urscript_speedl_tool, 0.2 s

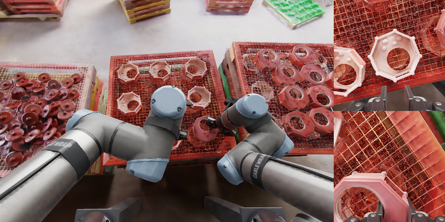R 228 721 210, -8 100 5, 86 9 -50, 35. L 6 606 148, 0 100 0, 99 0 -17, 28. Camera 762, 1 92 39, 100 -1 0

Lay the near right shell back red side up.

speedl(in_tool([-0.002, 0.000, 0.003, 0.00, 0.00, 0.00]), a=5) # right
rq_move(93) # right
speedl(in_tool([0.005, 0.013, 0.026, -0.04, 0.00, 0.12]), a=5) # left
rq_move(173) # left
